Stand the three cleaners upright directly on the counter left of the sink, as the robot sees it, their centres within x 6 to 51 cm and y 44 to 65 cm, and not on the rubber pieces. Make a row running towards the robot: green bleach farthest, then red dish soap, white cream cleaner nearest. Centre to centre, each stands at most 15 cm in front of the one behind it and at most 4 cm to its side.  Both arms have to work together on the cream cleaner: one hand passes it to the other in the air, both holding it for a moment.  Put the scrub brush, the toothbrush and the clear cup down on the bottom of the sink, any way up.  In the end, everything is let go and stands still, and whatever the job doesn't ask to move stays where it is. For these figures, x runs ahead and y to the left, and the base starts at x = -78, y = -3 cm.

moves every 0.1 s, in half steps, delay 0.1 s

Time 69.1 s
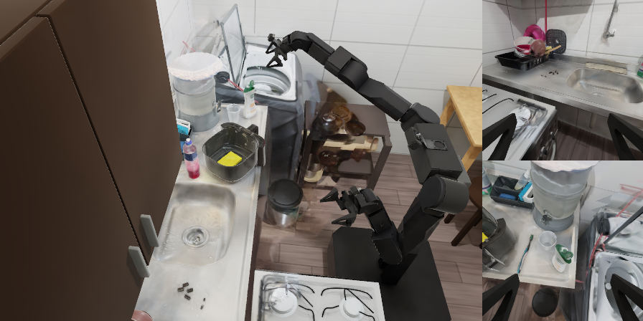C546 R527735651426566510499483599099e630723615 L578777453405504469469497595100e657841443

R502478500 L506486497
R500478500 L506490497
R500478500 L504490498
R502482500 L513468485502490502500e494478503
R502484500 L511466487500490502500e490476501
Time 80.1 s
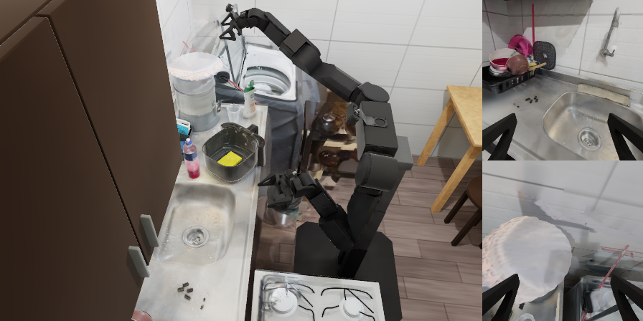C546 R470705666412545513505482598099e577714632 L517766463406501466466494594100e602821447

B520500497
B520500497
B520500497
B520500497
B520500497
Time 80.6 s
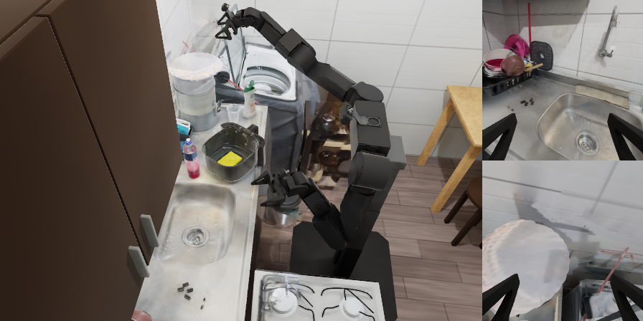C546 R465705668412545513506482598099e572714633 L510766464406501467467494594100e595821448

B520499497
B520499497
B520499497
B521499497
B521500497
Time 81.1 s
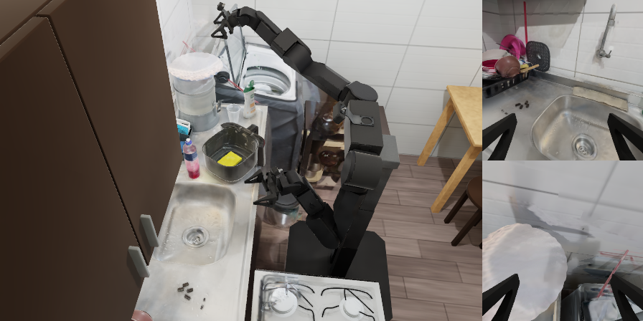C546 R460705670412545514506482598099e567714635 L504766466405501467467494594100e589821450

B521500497
B520500497
B520499497
B520499497
B520499497
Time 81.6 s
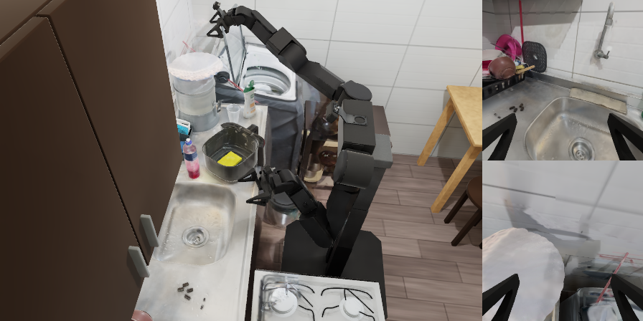C546 R455705672412545515507482598099e562714636 L497766468405501468468494595100e582821451

B520499497
B520500497
B520500497
B520500497
B521499497
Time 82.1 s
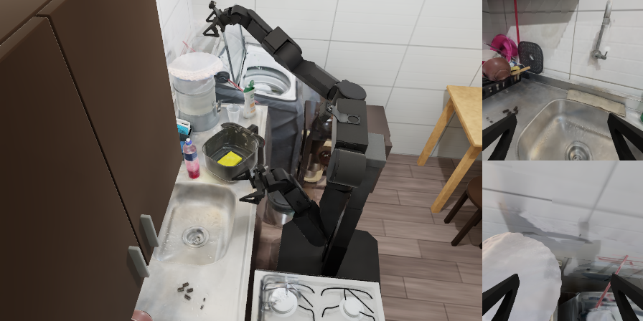C546 R450705674412545515508482598099e556714638 L491766470405501469469494595100e576821452

B521499497
B521499497
B520499497
B520500497
B520500497
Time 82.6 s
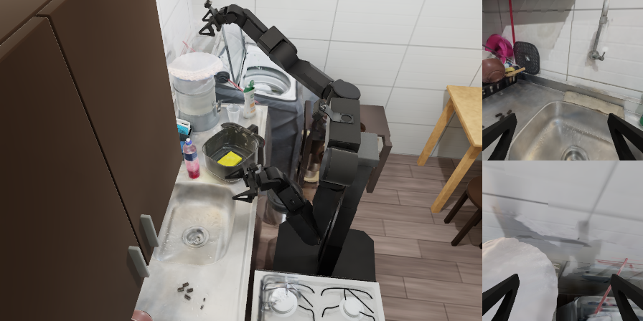C546 R445705677412545516509482598099e551714639 L485766472405501469469494595100e569821454

B520500497
B520499497
B520499497
B520499497
B521499497
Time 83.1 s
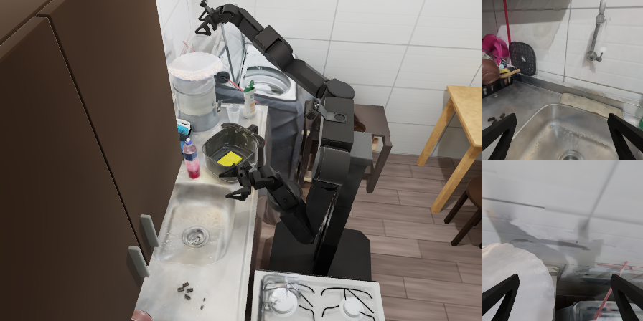C546 R440705679412545517509482598099e546714641 L478766474405501470470494595100e563821455

B521500497
B521500497
B521500497
B520499497
B520499497
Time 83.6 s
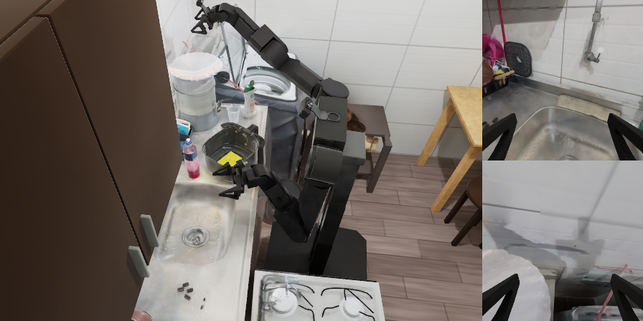C546 R435705681412545517510482598099e541714642 L472766476404501471471494595100e556821456

B520499497
B520499497
B520500497
B520500497
B515499498
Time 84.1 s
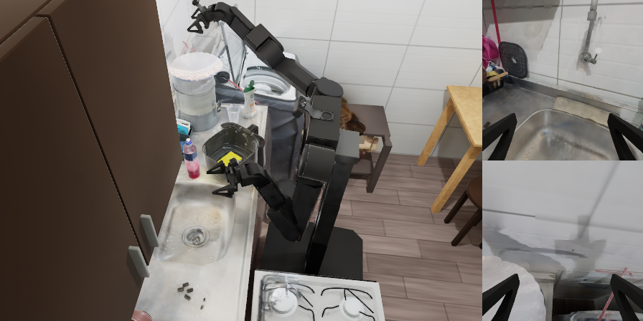C546 R430705684413545518511482598099e536714644 L466766478404501472471494596100e550821458

B511499499
B506499499
hold
hold
hold
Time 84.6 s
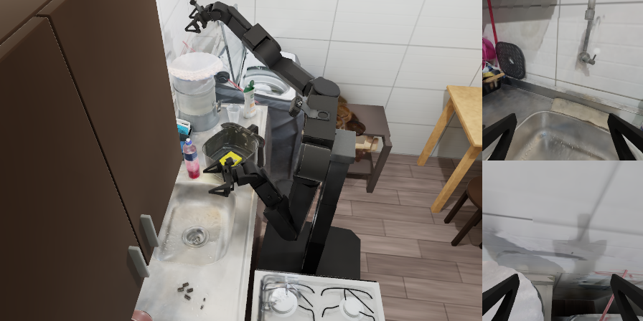C546 R428705685413545518511482598099e534716645 L463766479404501472472494596100e546821458

hold
R524502487497504507500 L482506518500514500500
R545506473496508511500 L463514537498528500500
R561512462505506515500 L454514541492530500500
R567500452504506518500 L451514546493534497500
R566490446506504517500 L449512548496534499500
R564496449505504515500 L448514544494532501500
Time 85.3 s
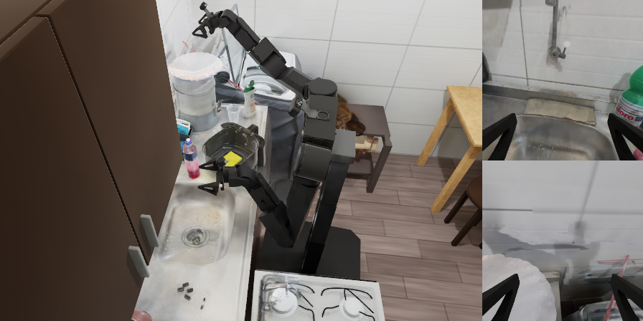C546 R439709680411539524522490597099e543737652 L453770490400502499499494600100e541817448

R564516457502506510500 L448516544494534499500
R565526463501506506500 L448518542493534497500
R562530468501506504500 L447516539494532499500
R561534472502506502500 L445518539494530499500
R560540474502504500500 L443520537494530499500
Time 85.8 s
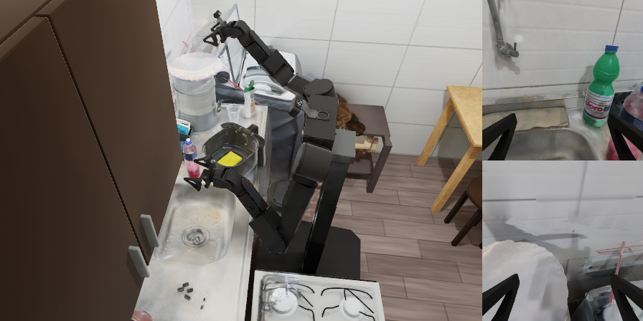C546 R454715673411535531531494595099e555752655 L441775503406503533533497594100e531811438

R560540474500504498500 L443520539496532499500
R560540476500506498500 L441522540495532497500
R558540475500506498500 L441526538493532497500
R560544474499506496500 L439524538493530497500
R560542474500506498500 L438528536493530495500
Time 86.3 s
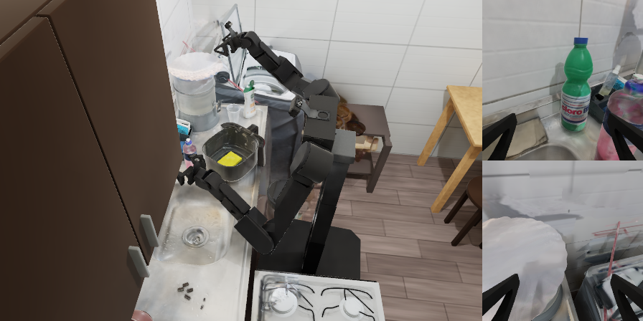C546 R468727669414538535537497593099e568760656 L430779517422504562562499578100e518802434

R560540476502506498500 L439526538495532497500
R558540477499504496500e569502505 L437528537495530495500
R558540477500506498500e571498505 L434532535494530493500
R563540478501506496500 L435530539495530495500
R559542472501504496500 L437530539495528495500
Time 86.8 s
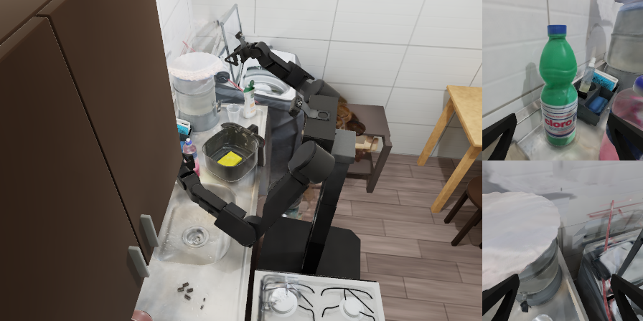C546 R482739665418541540544500590099e583764656 L418784528447508584585501553100e502791438

R557540473501506496500 L442530544496528493500
R558540475502506498500 L463522535498514492500
R555540473500506498500 L477514515
R554546476500508498500e555510488 L504510507
R548548469500508500500e550514485 L504506509
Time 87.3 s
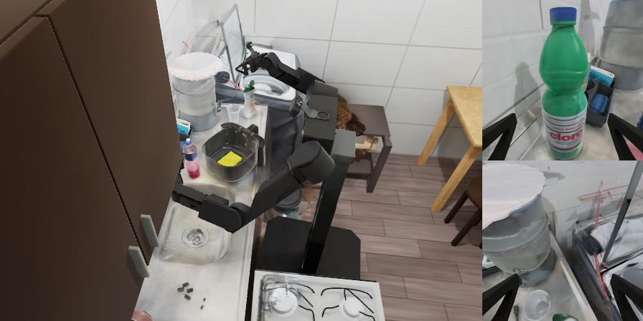C546 R496750662423544546552501586099e596769654 L409787533460511591591500541100e489780445

R546556467502510500500 L507504511
R541556464500508502500 L506504509
R539564462498510502500 L507502511
R539564464500514502500 L504498509
R532568460500514502500 L502496508
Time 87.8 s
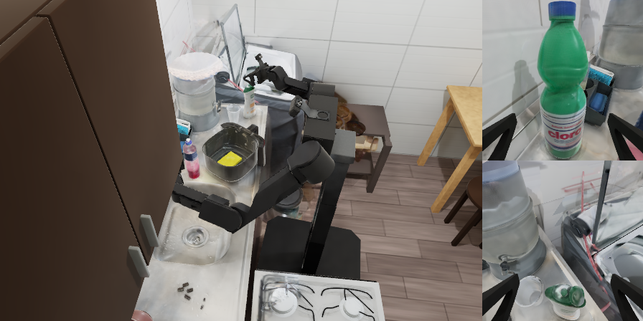C546 R507762659429540558564500577099e605776649 L409788534460511591592499540100e489780445

R528576459500514502500 L500496502
R513552468
R510548471498504500500
R514536478505510503500
R514556472498510500500
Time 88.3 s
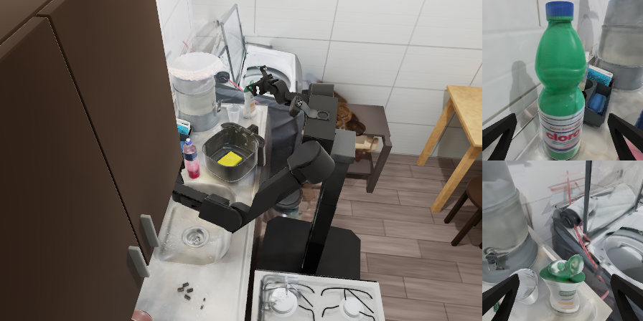C546 R512773654436533569573500568099e606785642 L409788534460511591592499540100e489780446

R509544477498506498500e502540465
R507534486500506498500
R508532490500508500500
R508534488498506498500
R508530488498504498500
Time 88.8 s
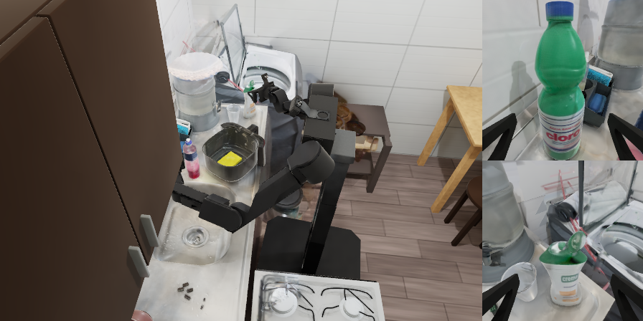C546 R514779650440531574578501563099e605794635 L409788534460511591592499540100e489780446

R506526490500504500500
R506528490500506498500
R508530490499506496500
R504524491
R505516495
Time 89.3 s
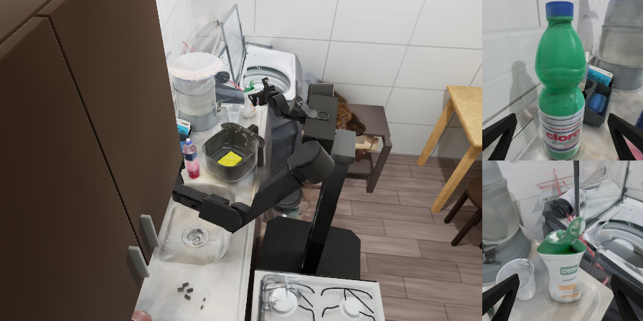C546 R515783649443529577580501560099e605798631 L409788534460511591592499540100e489780446

R505512497
R505510495
R503508495
R503508495
R503508497
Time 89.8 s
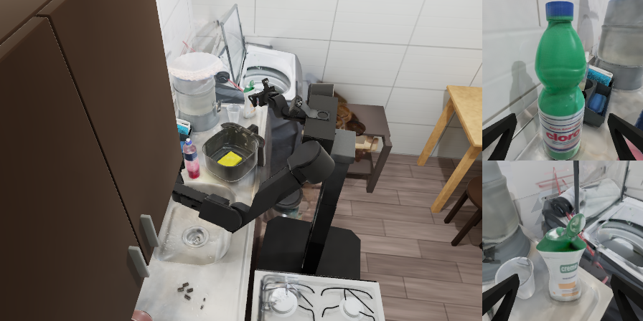C546 R515784649443529577580501560099e606798630 L409788534460511591592499540100e489780446

R502504498
hold
hold
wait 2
L492500520
L482502539
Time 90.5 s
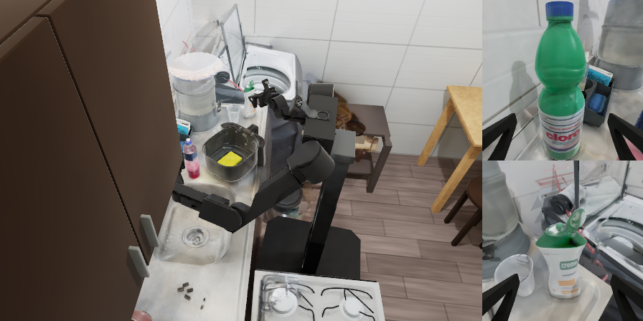C546 R515785648443530577580500560099e606799630 L409788535460511591592499540100e489780447

L475502551
L473502551
L471508545
L473510545
L473510545
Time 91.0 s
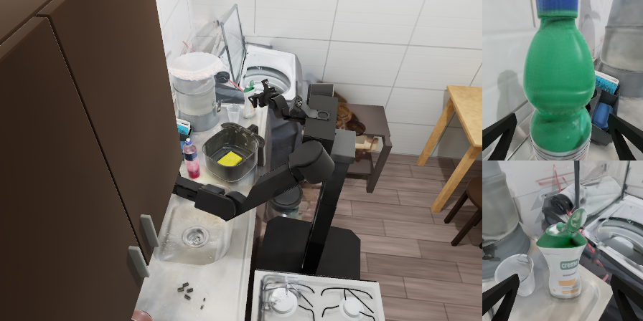C546 R515785648443530576580500560099e606799630 L404789547460510591592500540100e484777457

L475508545
L483508524498498498460
L491506504498500498460
L494506491498500500460
L494506493498498498460
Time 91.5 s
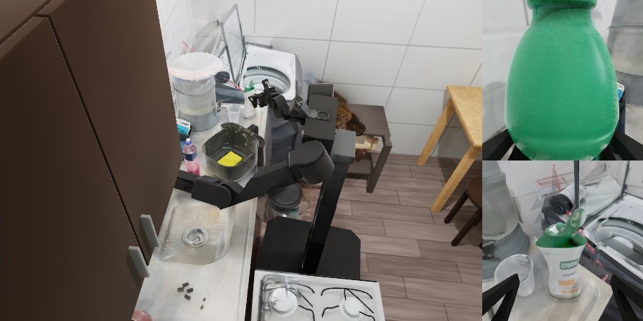C546 R515785648443530577580500560099e606799630 L401790554461509592592499539066e480772466

L497504495498498498460
L499504496498500500460
L499502496498500500460
L497502497498498498460
L497502497500498500460
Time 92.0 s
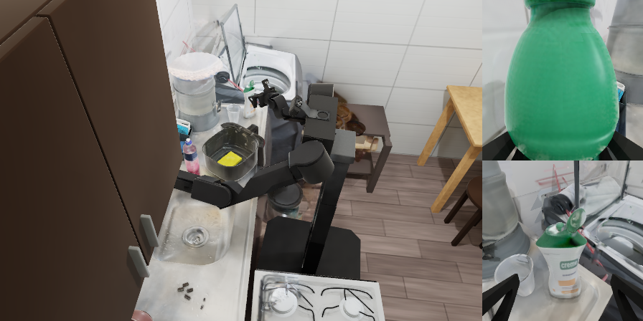C546 R515785648443530577580500560099e606799630 L401790554461510592592499539061e480772466

L499480496
L499460496
L502442502
L502424500505502503490
L497428497508502506490
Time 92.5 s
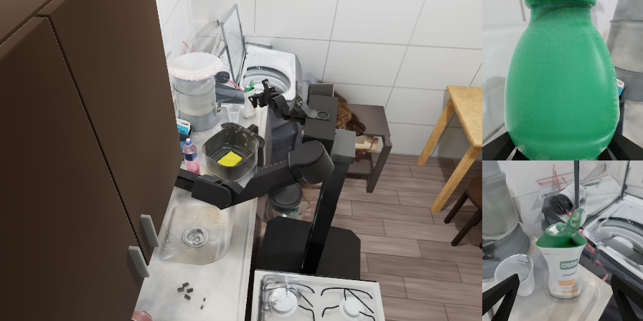C546 R515785648443530577580500560099e606799630 L402790555461516591592498540061e480773466

L493430497510500510490
L492434500510500510490
L494434501512500509490
L494432501512500509490
L494432501510502510490
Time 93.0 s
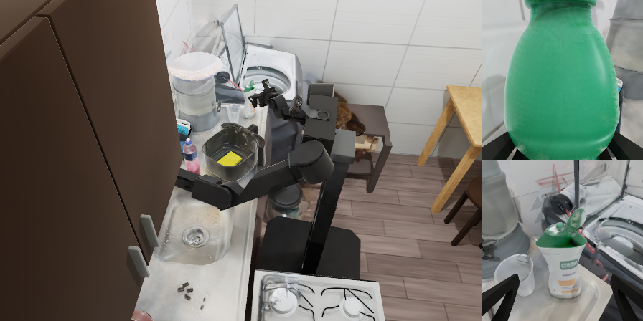C546 R515785648443530577580500560099e606799630 L402789555461517591592498540061e480773465

L494442501508502508490
L492460500505500505490
L496474499
L500490500
hold
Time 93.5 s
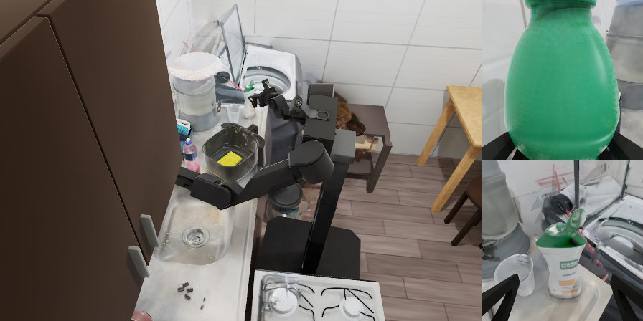C546 R515785648443530577580500560099e606799630 L401781555461512592592500539061e480772465

hold
hold
L502498475
L507496449
L508500428
L511508424
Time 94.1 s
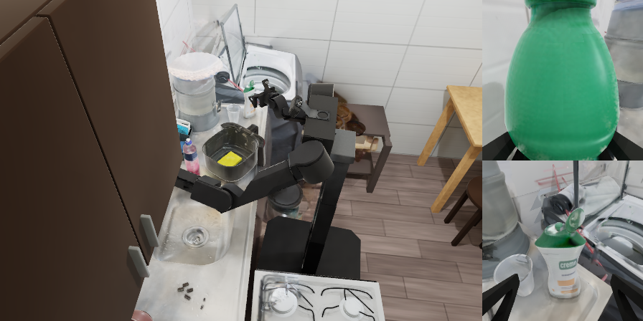C546 R516785649443530577581500559099e606799630 L402779549462511592592500538061e481773460

L514508429500498500490
L518504434500496500490
L518500436500494500490
L520500434500494502490
L519500432500492500490
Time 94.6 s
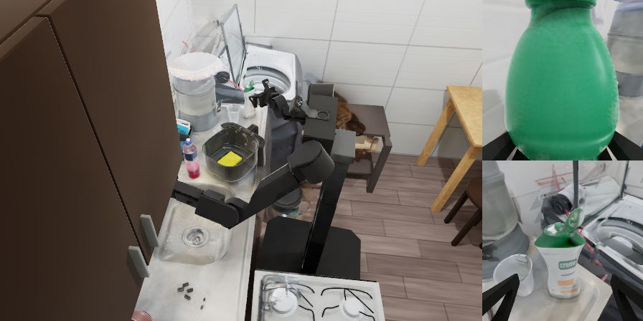C546 R516785649443530577581500559099e606799630 L404779531458511590591500542061e487778446

L517502430500490500490
L519502432500488500490
L519504432500486500490
L524504433500486500490
L523504431500484500490
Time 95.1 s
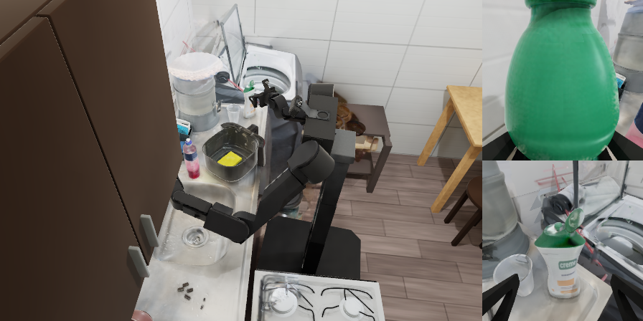C546 R516785649443530577581500559099e606799630 L407779514448511585585499552061e497782434

L524502433499484502490
L524502433498482500490
L521502432500482500490
L524502433500482500490
L523504431498482500490
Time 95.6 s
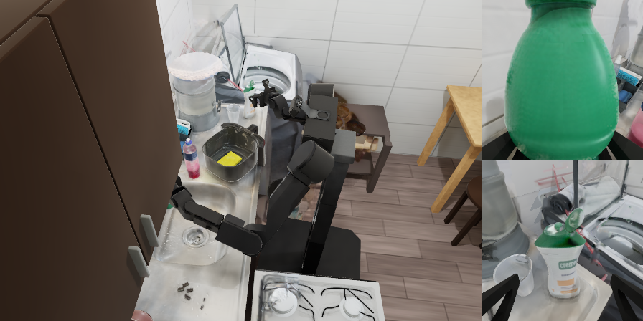C546 R516785649443530577581500559099e606799630 L411779496434511575575499566061e508786423

L525504431498482500490
L523504429498482500490
L523502429500482498490
L520504428498480499490
L520504428498480500490
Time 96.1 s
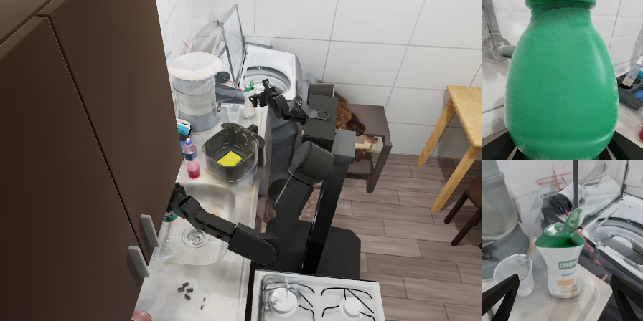C546 R516785649443530577581500559099e606799630 L415778479422511562562498578061e520787414

L523504429496482501490
L522506427496482499490
L522504425496480499490
L520502426498480500490
L522504427496480501490
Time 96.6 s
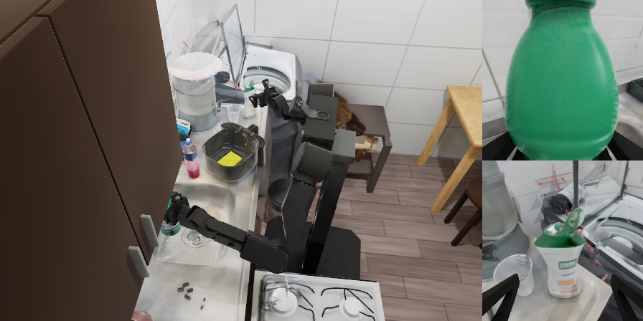C546 R516785649443530577581500559099e606799630 L419778461413511548548498588061e531787408

L520506428496480499490
L522504425496480499490
L519502424496480499490
L521502423496480499490
L522504425496480499490
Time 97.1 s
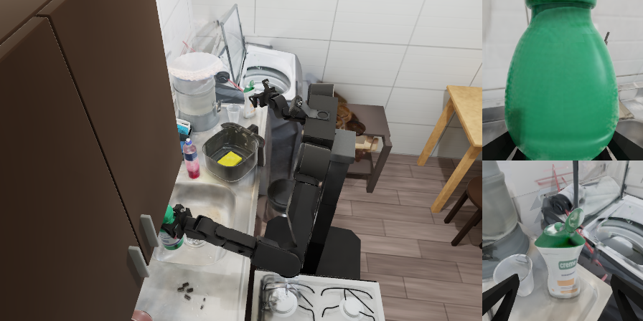C546 R516785649443530577581500559099e606799630 L423778444406511532532497595061e540787404

L522504425496480499490
L520502426494480499490
L519500424494480499490
L519498422496480501490
L521500421496480499490e532500495
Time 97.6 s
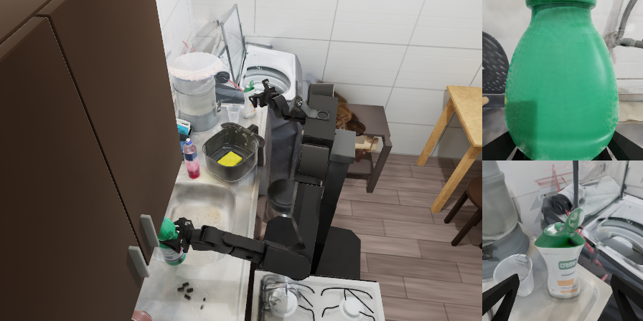C546 R516785649443530577581500559099e606799630 L427778426402511515515497599061e549787402

L521504421493480497490
L521508421498478499490
L521516421497478497490
L517520420497478497490
L511522415499476496490
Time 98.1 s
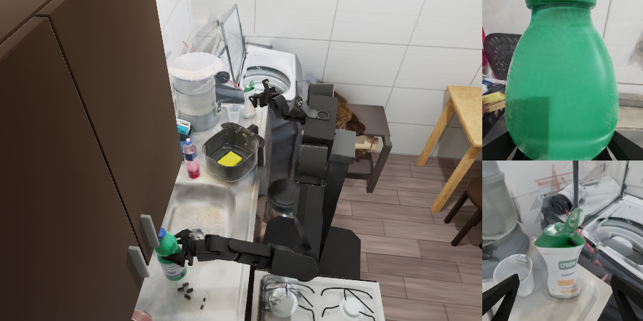C546 R516785649443530577581500559099e606799630 L431776409400510498498499600061e554787401

L497526415499476494490
L487528419499476494490
L470528425499478496490
L458522436497482497490
L472520457497490495490
